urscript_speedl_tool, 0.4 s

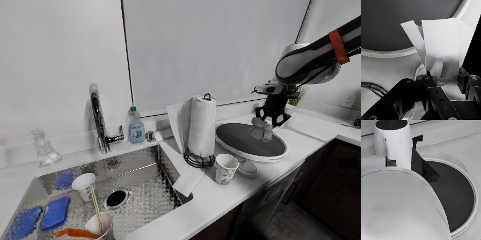R 419 273 540, -1 100 0, 65 0 -76, 35. Camera 473, 2 42 91, 100 -5 0

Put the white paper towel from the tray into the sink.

speedl(in_tool([-0.266, -0.053, -0.006, 0.00, 0.01, 0.09]), a=5)
rq_move(255)
